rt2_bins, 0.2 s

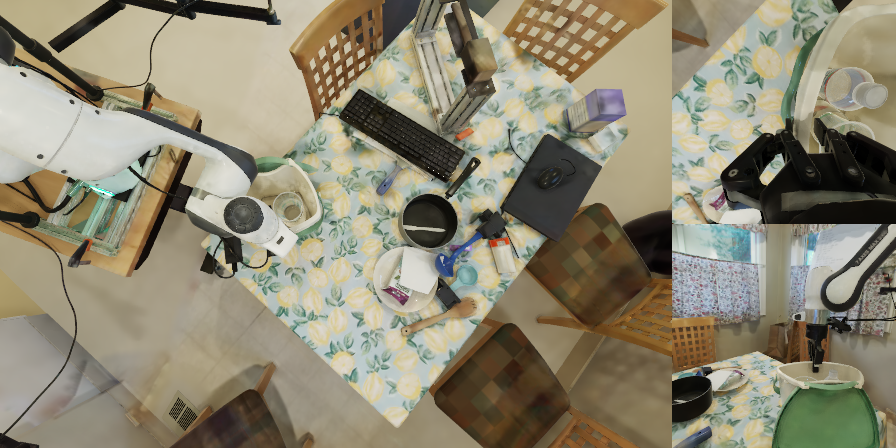R 558 -19 187, -3 0 -100, -48 88 2, 33. Camera 760 -58 1086, -5 14 -99, 94 33 0

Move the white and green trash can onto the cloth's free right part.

0 128 128 129 129 128 128 255
